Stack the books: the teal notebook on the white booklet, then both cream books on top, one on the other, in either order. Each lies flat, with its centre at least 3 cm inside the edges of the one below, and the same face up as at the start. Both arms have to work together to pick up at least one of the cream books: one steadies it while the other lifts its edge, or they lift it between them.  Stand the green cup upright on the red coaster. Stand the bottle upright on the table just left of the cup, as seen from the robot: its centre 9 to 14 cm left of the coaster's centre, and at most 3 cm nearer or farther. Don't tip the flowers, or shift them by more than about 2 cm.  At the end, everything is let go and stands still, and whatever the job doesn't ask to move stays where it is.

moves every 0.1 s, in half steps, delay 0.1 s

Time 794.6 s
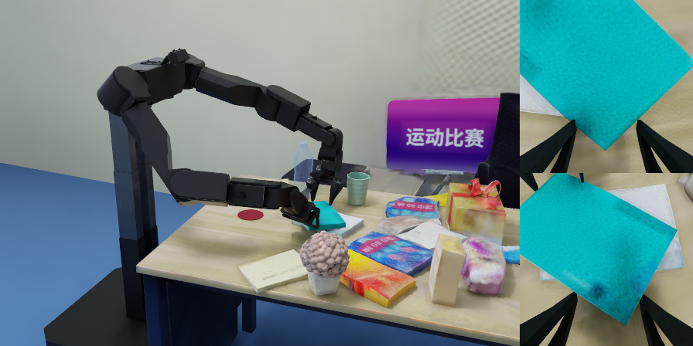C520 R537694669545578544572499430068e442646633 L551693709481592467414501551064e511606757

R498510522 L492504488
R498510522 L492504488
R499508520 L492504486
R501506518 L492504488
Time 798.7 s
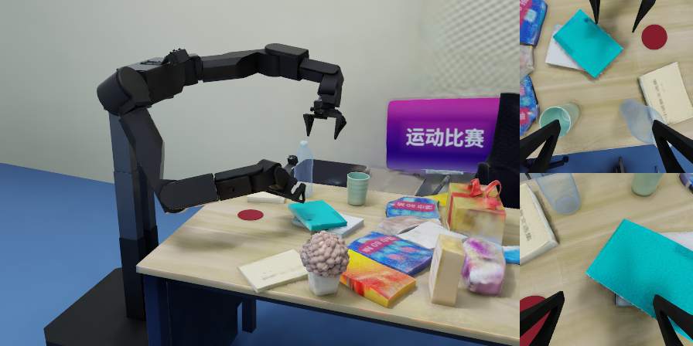C520 R523681694543574551576500435098e432659641 L550640738481590460411501545100e510572799

R466504541498504500500 L482486590504494499500e467468571
R468504541496506499500 L470494590507498497500
R471502538 L474500581
R468506541498504500500 L469510584
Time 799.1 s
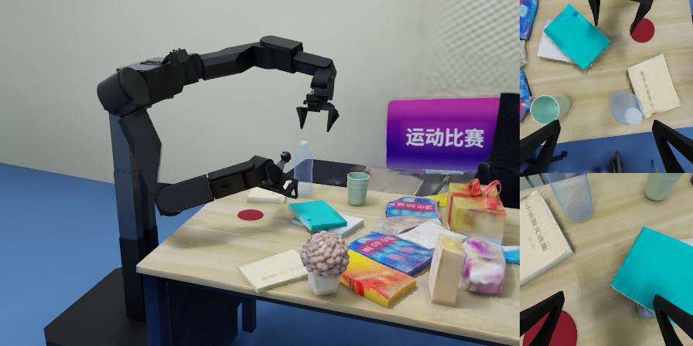C520 R518681705545573551575500434098e428664648 L545637748482590461411502546100e505567810

R469508535494510501500 L463518581504498499500
R467506537 L467518575
R464506540500504502500 L468524569504498499500
R469508527496510501500 L464536567e468510557
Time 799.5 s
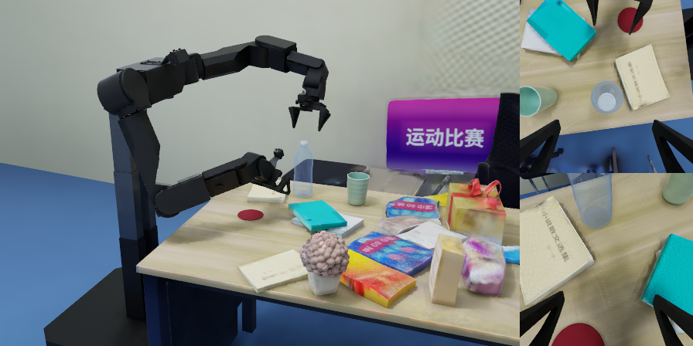C520 R512682716546574548572500431098e424669656 L538640759483592464412502547100e500569821

R466508533498508500500 L458540564502498500500
R463510538498506502500 L458550568504498503500
R467510529495510503500 L459558562504498501500
R467508529498508502500 L455562559504498503500
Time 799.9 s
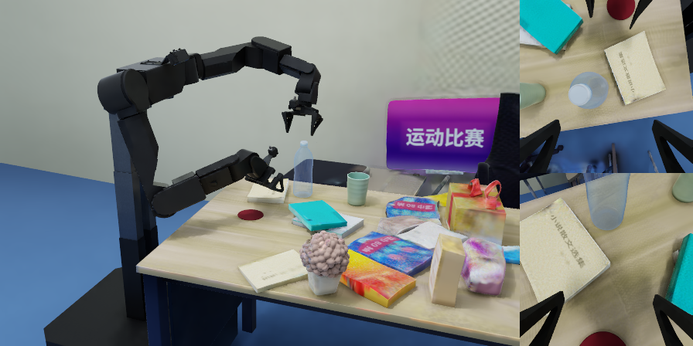C520 R507683724548575545569499428098e421672662 L532648765483593466413502549100e496571827

R465510528498508502500e478510510 L460558552502500502500
R464512520495510503500e479508502 L468560545
R465512514493506503500 L466564543500498500500
R464514510495506503500 L470566543
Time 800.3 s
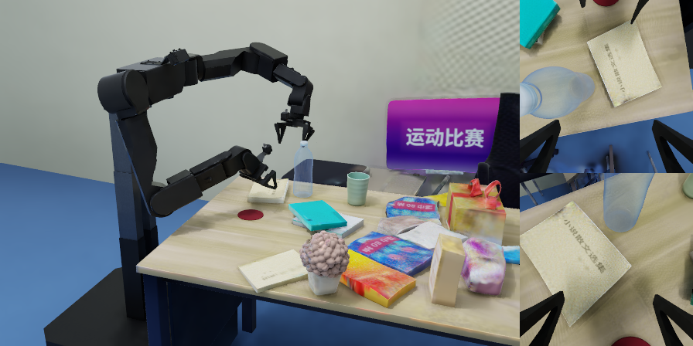C520 R501684732550576542565499424098e417675668 L524662771482593468415502553100e494578832

R465512512497508504500 L475566540
R468508511498508502500 L477566537502496500500
R477508502498506502500e490502490 L484544536
R480508497e496498479 L490536535
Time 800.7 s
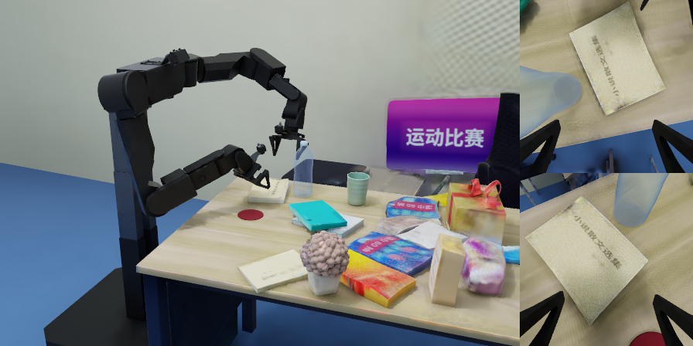C520 R496685737551576540561501421098e413676672 L519674772480592467416501554100e494584833

R480510488495502503500 L498534534502494498500
R484514477493506503500 L492538535504494503500
R484516477493506503500 L494534533504494501500
R483518481493504503500e492498474 L500528533504494499500
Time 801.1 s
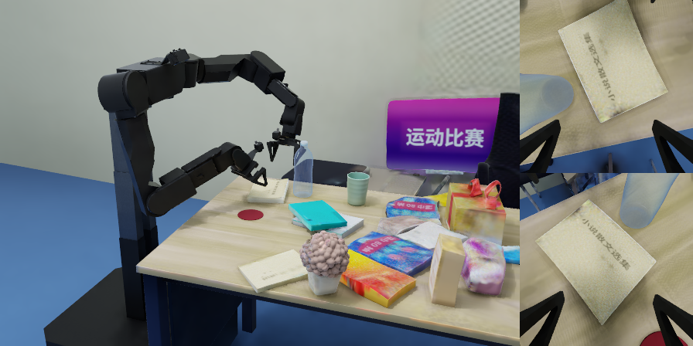C520 R494683739551576540561500421098e414676672 L518679772480592466416502554100e494586833

R485516481495504503500e497498471 L500522533504494501500
R486518477493502503500 L503520531504494501500
R493514472494504501500 L503520529504494499500
R492512474494504501500 L501522529504496499500
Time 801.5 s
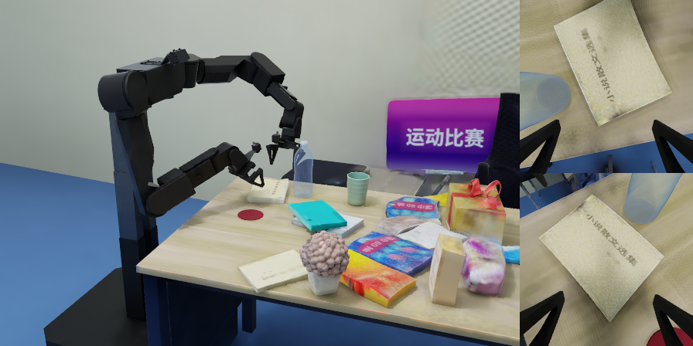C520 R492684741551577539560501420098e413676672 L518682773481592465415503553100e494588833

R490514474495504503500e499496471 L499522528506496501500
R492514474496504501500e502496468 L501518527506496501500
R493516472494500501500 L504514523504496501500
R497514471494502501500 L504510523
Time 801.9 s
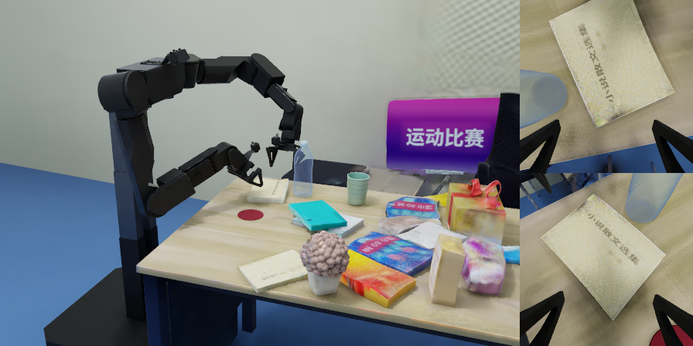C520 R491685741551577538559501419098e414676671 L518684773481592465416503553100e494589833

R499512473 L501510527506496499500
R499512473 L501508527506496499500
R499512471 L500508524506496501500
R500510478 L500506522
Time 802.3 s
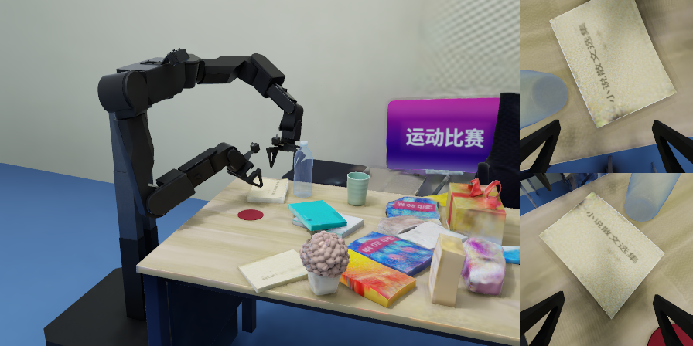C520 R490685740551577537559500419098e413676670 L518684773481592465415503553100e494589833

R500504486 L503504519
R501500494 L502502513
R501500496 L500500510
R501502496 L500500510
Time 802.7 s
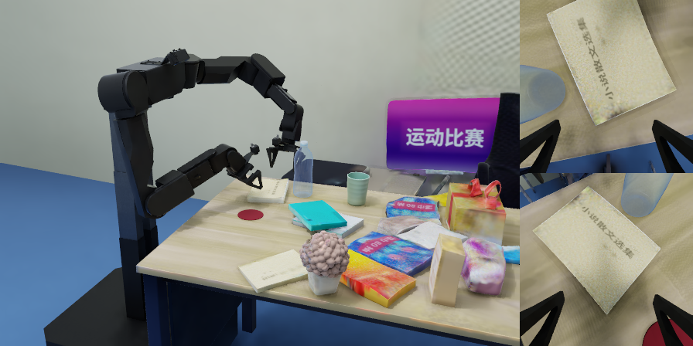C520 R490686738551578536559499419098e413676668 L518685775481592466415502553100e494589833

L499500508
hold
hold
hold
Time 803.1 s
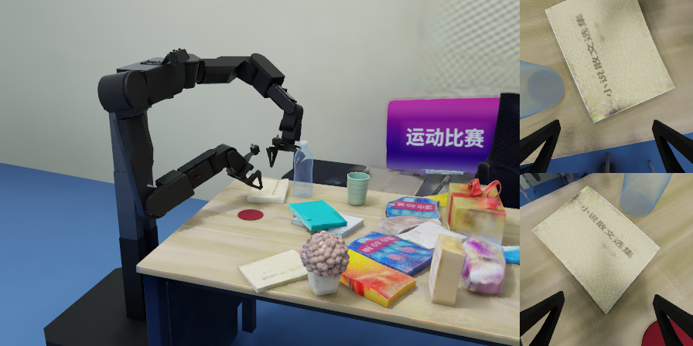C520 R490686738551578536559499419098e413676668 L518685776481592466415502552100e494589833

hold
R500510500 L498510502
R500518502502498502500 L497520504
R497542504 L495540505
R497560504 L495554505
R494576499495500505500 L496560499
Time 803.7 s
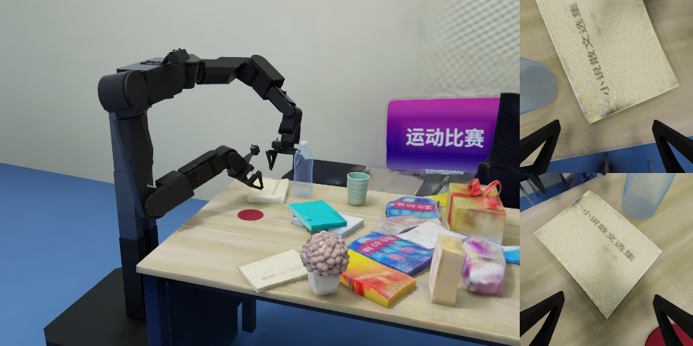C520 R491687739553576538559500419098e413676667 L518690778482592466414502551100e494591833

R490580500497500508500 L498558489
R490570500495500507500 L502544476500506500500
R489560502495500505500e499500494 L500534476498506500500
R494542509497498504495e505498497 L498522475498504500495
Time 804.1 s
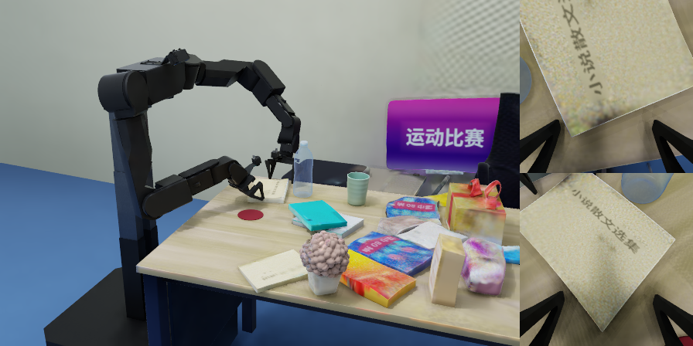C520 R492697738552576538558501419098e411676667 L517700779482593467414501551100e496596831

R496536510495496505495 L494518475500504500495
R505522509497500504495 L495510469498504500495
R504514513498500502495 L494506466498504502495
R502512514500498502495 L493504468498504502495
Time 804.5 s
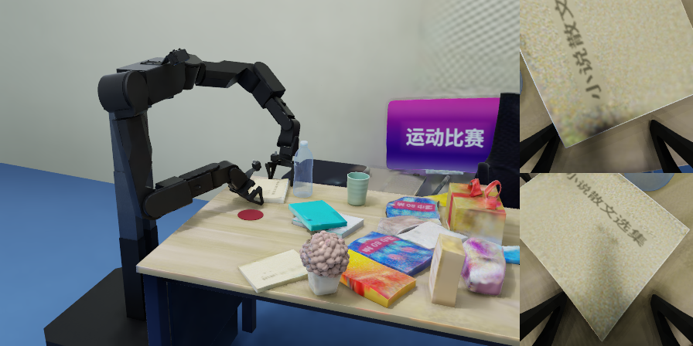C520 R492701738551578537558500419092e412676666 L516702779482593468414501551093e496598830

R500512514500498502495 L496504467496506501495
R500512510498498502495 L498504467496506499495
R500512510500500502495 L498504465496506499495e506514489
R501512508500500502495 L498504465496506499495
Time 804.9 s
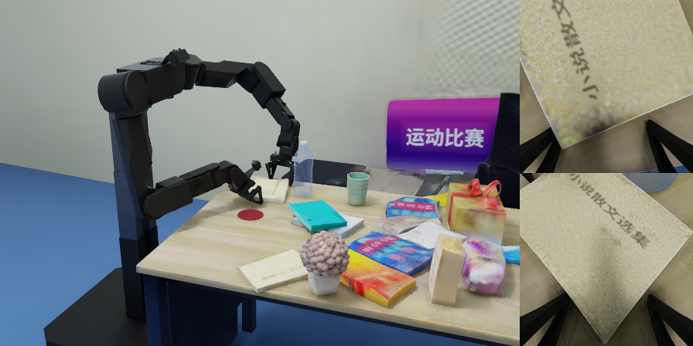C520 R492701739551577538559500419083e412676666 L516702779481593468414500551085e496598830

R501512506498500502495 L495506469496504499495
R499512504498500502495 L495506469496504501495
R497512506499500504495 L497506471496504501495
R495506503498500502495 L497504471496504499495e508510487
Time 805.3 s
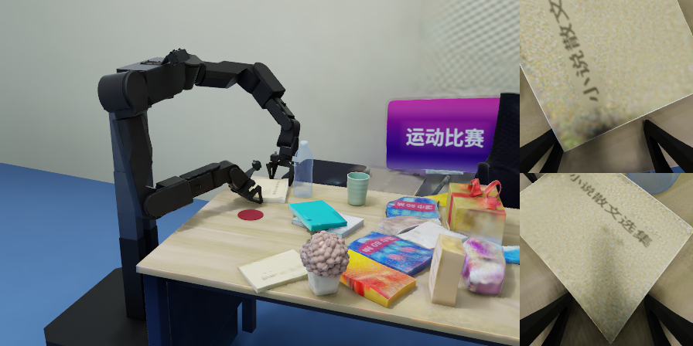C520 R492701740551577538559500419077e412676667 L516702779481593468414500551079e496598830

R496506501498500502495 L497502469496504499495
R495506503500500502495 L495504469496504499495
R495506503500500502495 L497502471496504499495e509510485
R498506502500500502495 L499500469496506499495
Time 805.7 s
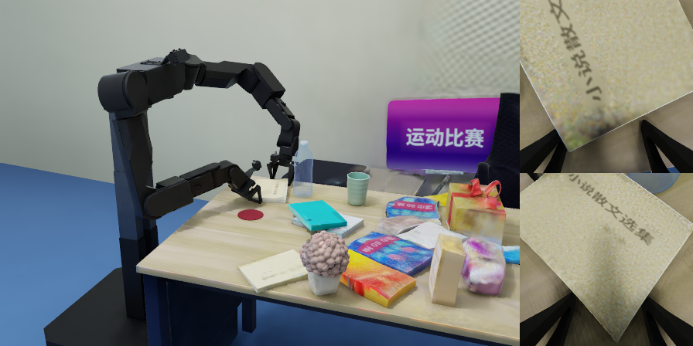C520 R492701740551578537559500419072e412676667 L516702779482593468414500551075e496598830

R498506502500500502495 L497502471496506499495
R498506502500500500495 L497502469496504499495
R498506502500500500507 L497500471496504499495
R498508502 L495500471496506501495
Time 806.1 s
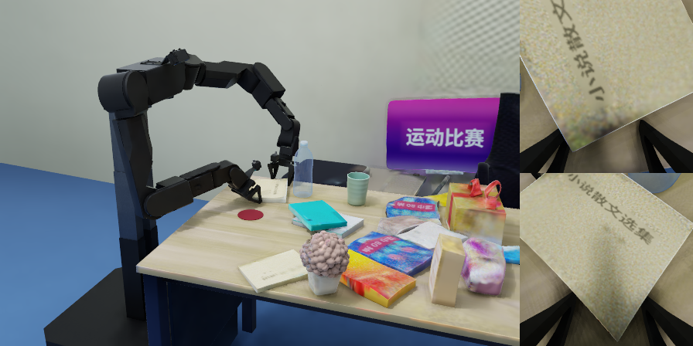C520 R492701740551578537559500419071e412676667 L517702779482593468414501550068e496598830

R498508502 L495502471496506501495
R498506500 L495502471496506501495
R498506502 L495502471496506501495
R498506500 L493502472496506501495
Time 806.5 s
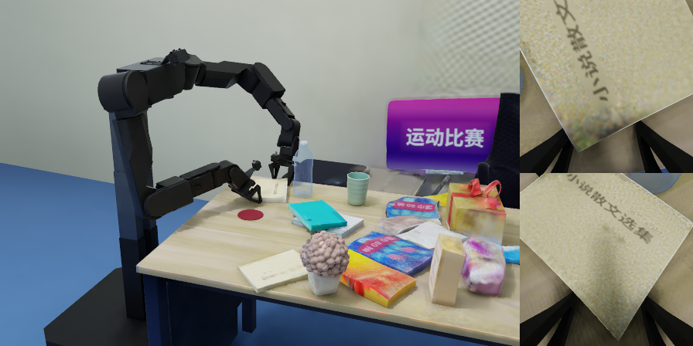C520 R492701740551578538559500420070e412676667 L517702779483593468414501550062e496598830

R498506500 L492502474498506502495
R498506500 L492502474498506502495
R498508500 L490502474496504501495
R498506502 L490502474496504501495
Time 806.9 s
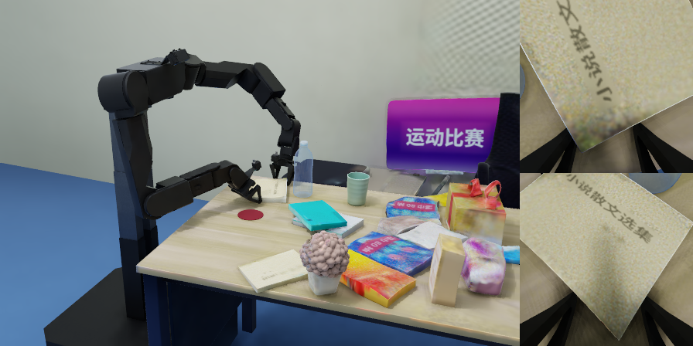C520 R492701740551578538559500420070e412676667 L517702779483593468414501550057e496598830

R498506500 L490502476498506502495
R498506500 L488502478498506502495
R498506500 L487500480497506504495e508508487
R498506500 L487500480497506504495
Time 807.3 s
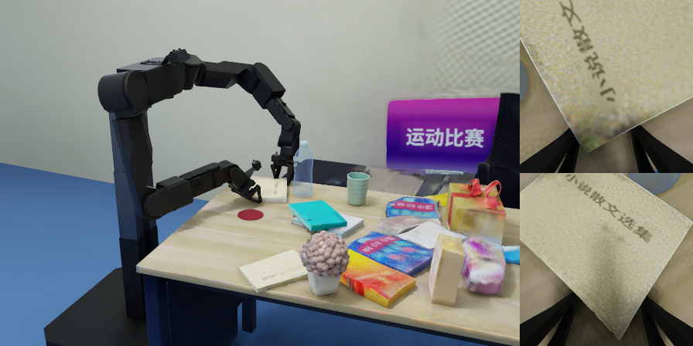C520 R492701740551578538559500420070e412676667 L518702779484593468414502550052e496598830

R498506500 L490498478495504503495
R498506500 L487498480497504504495
R498506500 L487500480497506504495
R498506500 L487498481497504504495
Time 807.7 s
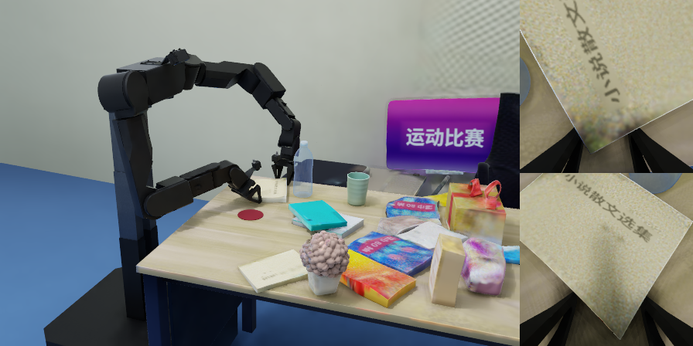C520 R492701740551578538559500420069e412676667 L518702778484593468414503550045e496598830

R498506500 L485498481497504504495
R500506500 L485498481497504504495
R500504502 L485496479497504504507
R502502502 L483496479497504504500
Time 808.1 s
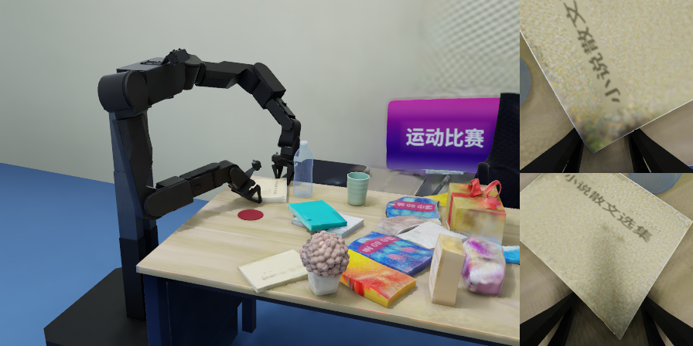C520 R492701740551578538559500420069e412676667 L518702778484594468414503550044e496598829

R503498507 L482490475495504503500
R505492509 L479484472495504505500
R504484511e518496501 L479476472495506505500
R506476511e520494500 L479468472493506505500
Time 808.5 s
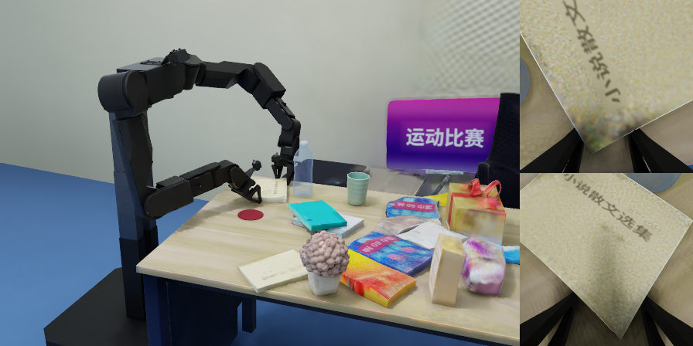C520 R492701740550579536558500419069e413676667 L518702778485594470414502550044e496598830

R506460511 L479458472491506505500
R506448513503498494500 L478450474491504507500
R508434514505498493500 L480442474491504505500
R511420518508496491500 L488438478491504503500
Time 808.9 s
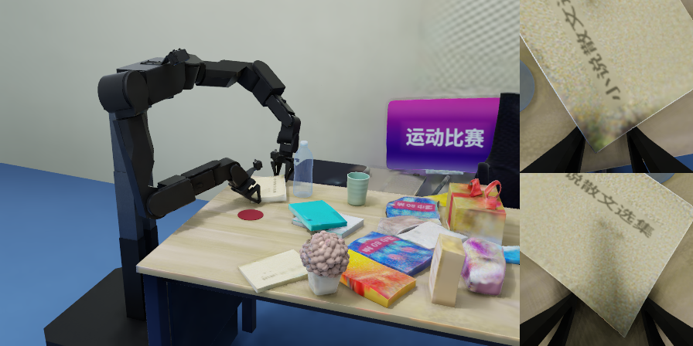C520 R490701738546582533558500418069e415675666 L516697777482594471414500552042e495595831

R514416523508496487500 L491446482492502501507
R516420525511496486500 L495456483494500499500
R514432527511496486500 L495470485494500501500
R513440529511496486500e520494503 L495478485492502501500
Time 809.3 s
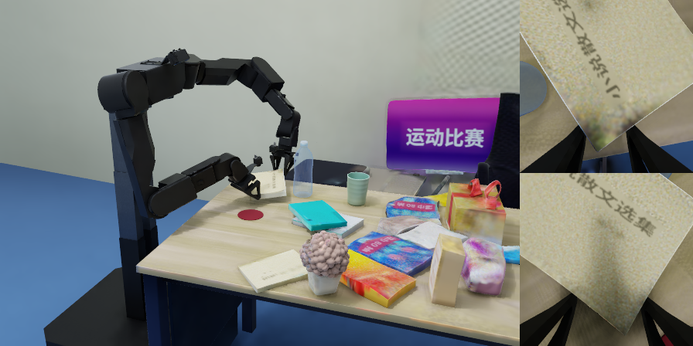C520 R490697738546583532558500419069e416675666 L516692777482594471414500552042e494593833

R513442529510496488500e520494503 L495480485492502501500
R514444527510496488500 L495482485494502501500
R510446526510496488500 L493482484493502503500
R510446526510496488500 L493482484493502503500
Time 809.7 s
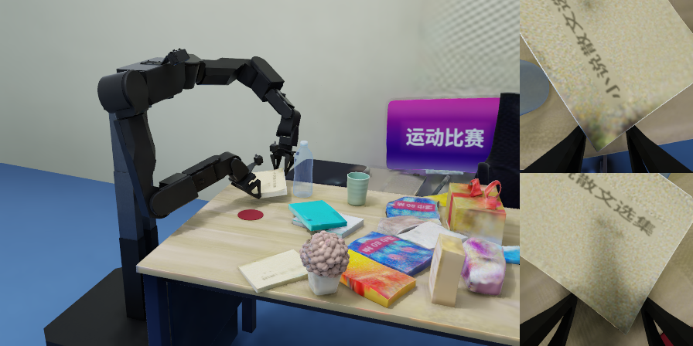C520 R491696738546583532557500418069e417674666 L516691777483594470414501552041e494592833

R510446526510496488500 L493484484493502503500
R510448526510496488500 L493484484493502503500
R510448526511496486500 L493484484493502503500
R510448526510496488500 L493484484494502501500
R510448526510496488500 L493484484494502501500
R510448526510496488500 L491484482493502503500
R510448526510496488500 L491484482493502503500
R510448526510496488500 L493484484494502501500
R500500500500500500500 L500500500500500500500
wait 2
R501488504503498496507 L502496498500500500507
R501486506 L505494497
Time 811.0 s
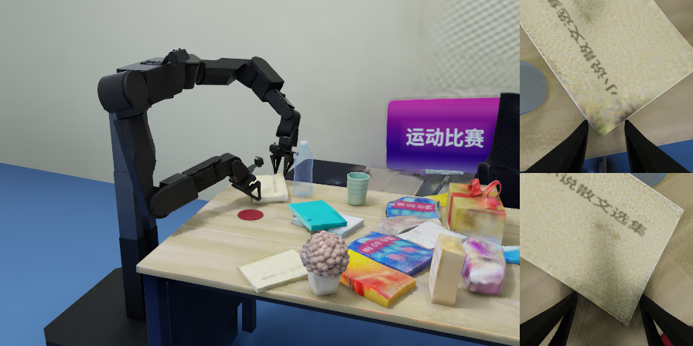C520 R491697737546583531557500418067e417674666 L515692777482594470415500552038e494593833

R499486504 L506494499
R499486504502498498507 L506496503500498498495
R499490504 L506496503500498498495
R500496502 L506496503500500498495
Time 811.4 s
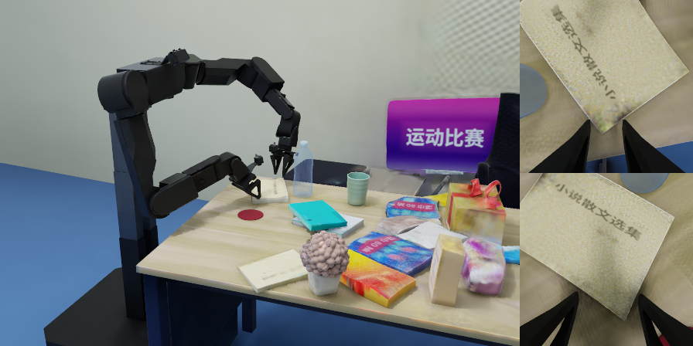C520 R491696737546583532557500418065e417674666 L515691776481594470415500552033e494593833

R500500500500500500507 L504496503500500500495
L504498503500498500495
L503500505
R498502500500500500507 L501500504
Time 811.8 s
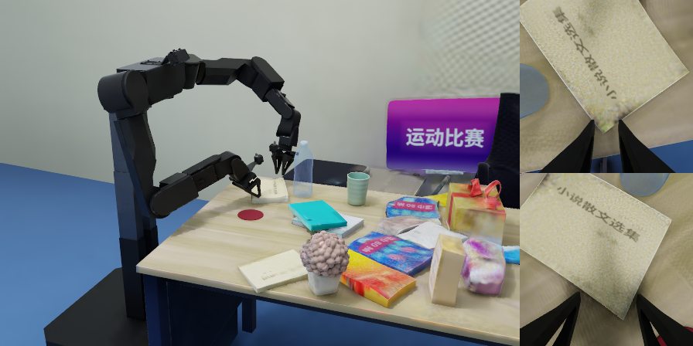C520 R491695738547582532557500418061e417674666 L515691776481594470415500552025e494592833

L501500504
hold
R498502502500500500507
hold
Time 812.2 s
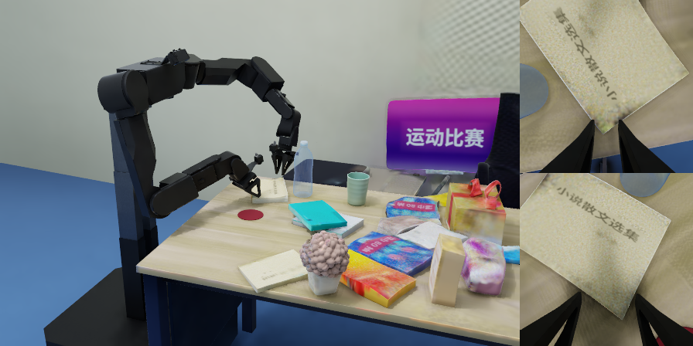C520 R492695738547582532557500418059e417674666 L515691776481594470415500552025e494592833

R500502500500500500514 L500502502500500500509
L498502502498500500508
R500502500500498498508 L495504503498498500522
R500500500503496496500 L495508507500498500518
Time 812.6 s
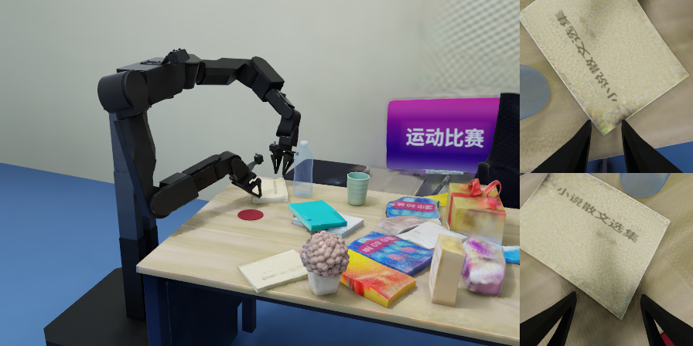C520 R492695738547582533557500418071e417674665 L516691776482593469414500552036e494593833

R499502496503496496509 L492510511500498502529
R499502492503496496509 L488512512498496502520
R499502494503496496516e504494478 L487512514498496502528
R501498496503496496512 L485510516500496502519
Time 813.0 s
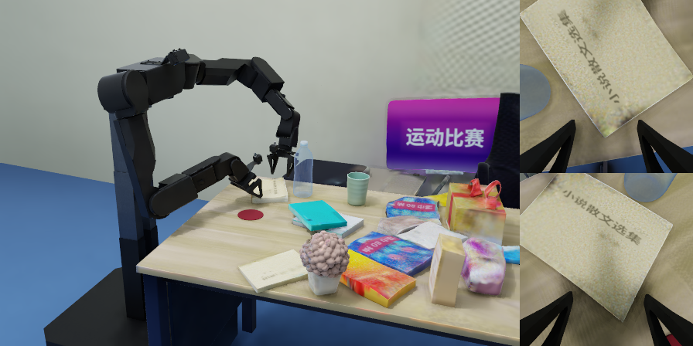C520 R491695739548580537560501420083e417674664 L515692776482593467414501550075e494593833

R503502494501494496514 L488516512500498502523
R505506493501496496508 L486524508500498502514
R503522492500500498505 L490540510500498502508
R501534492 L491546507
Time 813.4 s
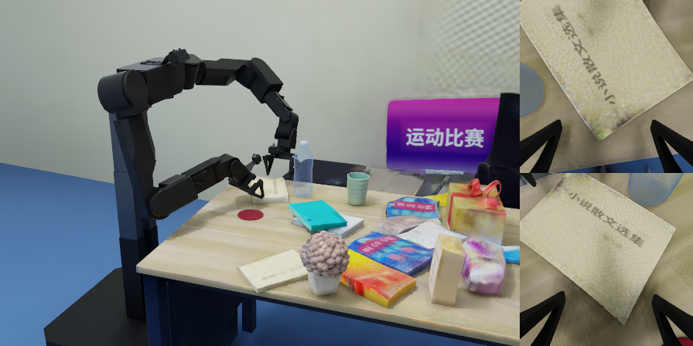C520 R492695739550577540562500422096e417673662 L514695777483592465413502549097e493595834

R498538489 L495538507
R498540489 L493532495
R497540493 L494530489
R497534493 L489526492
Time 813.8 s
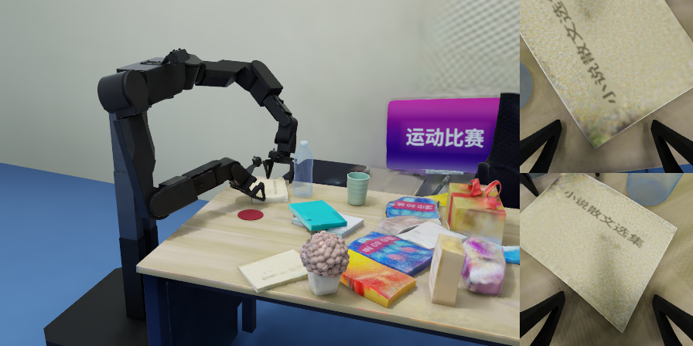C520 R493699739551576540562500422097e417673662 L515700777484592465412503548097e494597833

R500528498497500504495 L485520491502502502495
R506522503498500502495 L486518487502502502495
R506518503497500504495 L484516487502504502495
R505514505498500502495 L483514483501504504495
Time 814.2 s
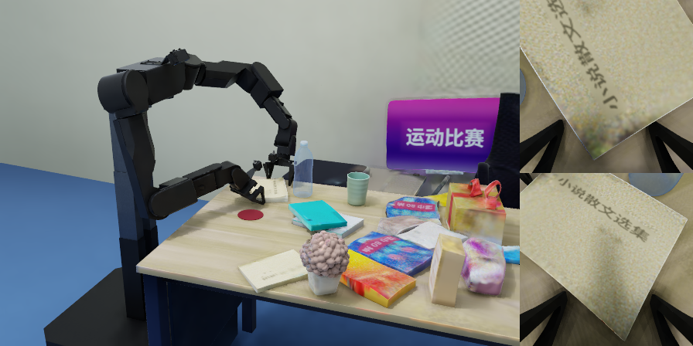C520 R493701739550577539562500422091e417673662 L514702777484593466412503548092e495598832

R507514507498500502495 L484512487500502502495
R505514505497500504495 L486510489500502502495
R506514503497500504495 L483510493499504504495
R504514501500502502495 L483510493499504504495
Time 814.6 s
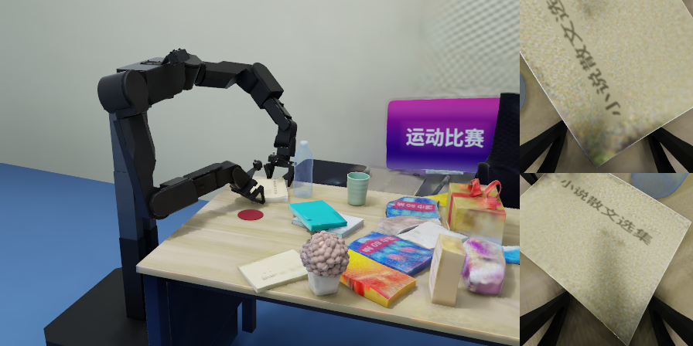C520 R493701740549577540563500422083e417673662 L514702776485593466412503548083e495599831

R504514499498502502495 L487510492499502504495
R502514498497502504495 L487510492500502502495
R502514500497500504495 L489510492500502502495
R504514501498500502507 L490508490500502502495
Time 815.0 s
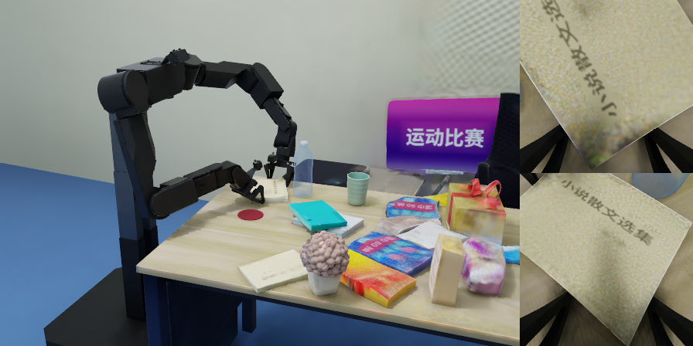C520 R493701740549577540563500422082e418673662 L514702776484593467412502548077e495599831

R504514499 L492508490500502502495
R502514498 L492508488498502502495
R502514498 L494508489498502500495
R502514498 L496508489498502500495
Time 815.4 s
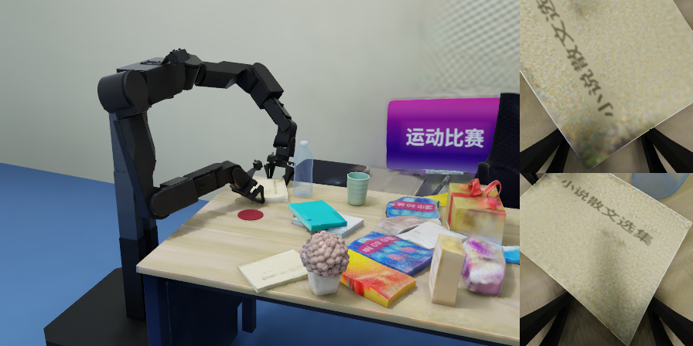C520 R493701740549577540563500422082e418673662 L513702777483593467412501548071e495599831

R502516498 L496508487498502500495
R502514498 L496508489498502500495
R502514498 L496508487498502500507
R504512501 L494506487
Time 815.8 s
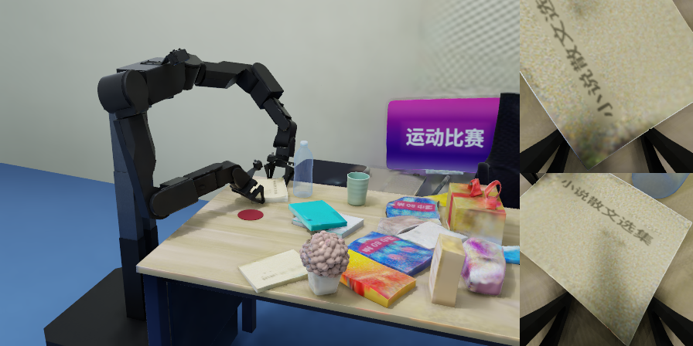C520 R493701740549577540563500422082e418673662 L513702777483593467412501548070e495599831

R506510503 L495502485
R505508505 L493500481
R507504507 L491498480
R507504507 L491498480
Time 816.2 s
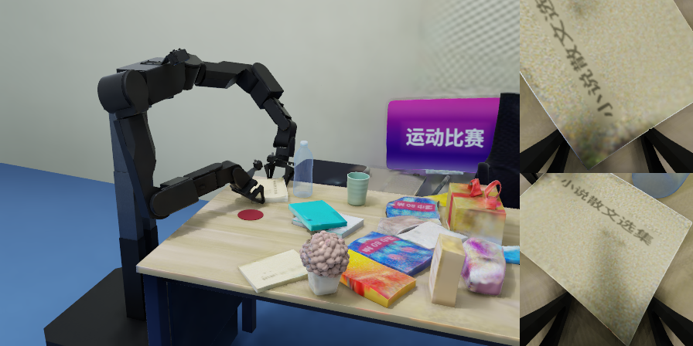C520 R493701740549578539563500422082e418673662 L513702777483593468412501548070e495599831

R507504507 L491498480
R507504507 L491498480
R507504507 L493498481
R507506507 L493498481
R507506507 L493498481
R507504507 L493498481
R507506507 L491498480
R507504507 L493498481
R507506507 L493498481
R507506507 L493498481
R507506507 L493498481
R507504507 L493498481
R507500507 L491494480
R505496507 L492490478
R503482505 L490482476
